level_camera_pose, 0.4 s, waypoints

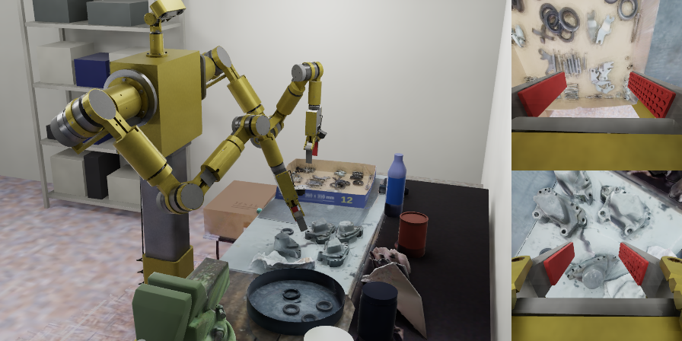R 140 787 1680, 36 93 8, 17 2 -99, 64. L 216 747 2171, -1 100 1, -32 0 -95, 83. Camera 879, 0 34 94, 100 0 0
R535697670536593508517502401064 L554687793499600501468500405083

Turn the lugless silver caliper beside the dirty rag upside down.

R533697670533594508521500402070
